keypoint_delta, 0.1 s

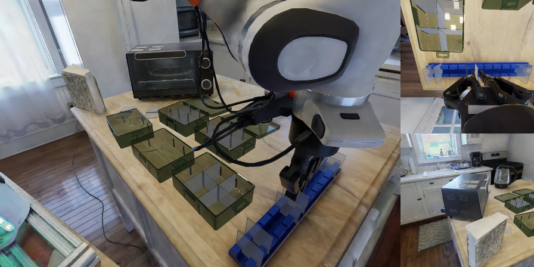R 177 324 286, -2 100 2, 75 0 66, 22. Camera 384, -2 54 84, 100 4 0

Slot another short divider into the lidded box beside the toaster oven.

R501505498513501500501501490
